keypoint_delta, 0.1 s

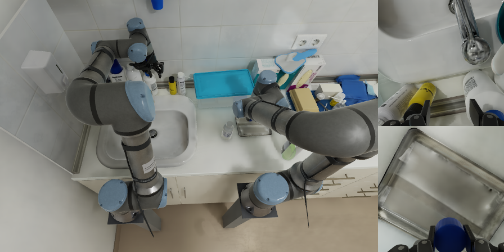R 332 952 635, 1 100 0, -83 0 -56, 37. L -195 826 832, 13 99 2, -97 12 22, 51. Camera 1015, -1 85 52, 100 1 0

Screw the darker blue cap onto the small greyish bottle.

R493497496470500481532499519 L511506485510502497512495508
